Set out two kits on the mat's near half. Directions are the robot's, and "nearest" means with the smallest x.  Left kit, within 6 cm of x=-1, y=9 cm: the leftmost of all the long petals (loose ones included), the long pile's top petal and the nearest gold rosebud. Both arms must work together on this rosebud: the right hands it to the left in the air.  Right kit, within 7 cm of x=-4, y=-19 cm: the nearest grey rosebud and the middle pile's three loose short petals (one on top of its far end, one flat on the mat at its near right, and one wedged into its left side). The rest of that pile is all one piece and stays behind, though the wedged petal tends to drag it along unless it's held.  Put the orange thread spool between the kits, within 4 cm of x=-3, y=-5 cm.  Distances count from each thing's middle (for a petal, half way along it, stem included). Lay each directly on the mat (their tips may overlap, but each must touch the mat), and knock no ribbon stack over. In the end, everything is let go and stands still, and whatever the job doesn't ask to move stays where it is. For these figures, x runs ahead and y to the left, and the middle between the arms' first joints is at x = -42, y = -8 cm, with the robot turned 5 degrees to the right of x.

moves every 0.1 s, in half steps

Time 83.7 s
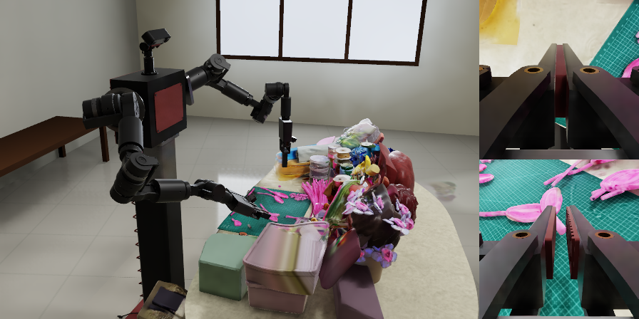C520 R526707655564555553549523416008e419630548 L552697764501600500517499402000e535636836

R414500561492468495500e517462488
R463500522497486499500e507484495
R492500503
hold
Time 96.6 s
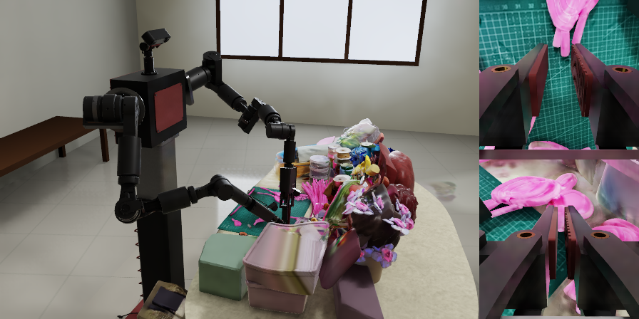C520 R550716638574564521535489407005e410667583 L545719658495595470460471413018e518624759

L500500500500500500489
L500502500500500500491
L500502500500500500492
L500500500500500500495
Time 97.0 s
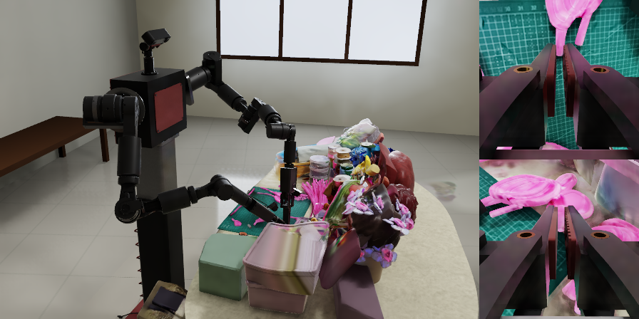C520 R550716638574564520535489407005e410667583 L546719659496595471460471413006e518624759

L500500500500500500495
L500500500500500500495
L493496509500500500504
L485494518
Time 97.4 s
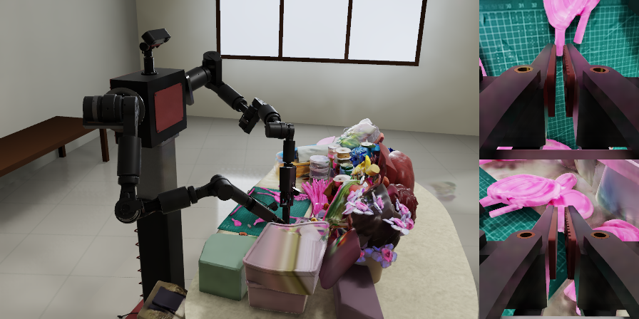C520 R550715638574564521535490407005e410667583 L545718659496595471461472413006e520625760

L490496514
L502496516e523496523
R501500497 L504496524e528496530
R499500496 L507496525
